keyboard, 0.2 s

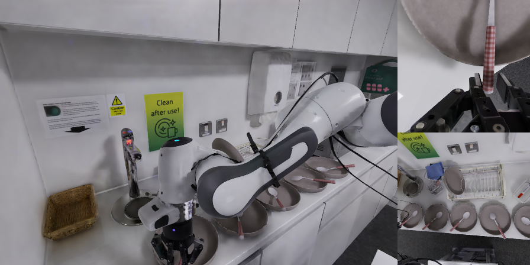R -53 495 354, -2 99 -12, 99 1 -12, 27. Camera 555, 0 33 94, 100 0 0

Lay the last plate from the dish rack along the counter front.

> d4 r34 w5 k3 e6 l1 x1
